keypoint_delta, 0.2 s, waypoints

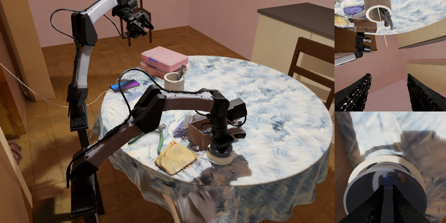R 215 737 790, 18 98 7, 31 1 -95, 17. L -92 411 1275, 80 42 -43, 53 -16 83, 59. Camera 770, 0 57 82, 100 0 0

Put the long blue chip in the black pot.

R502491501514497499511497508
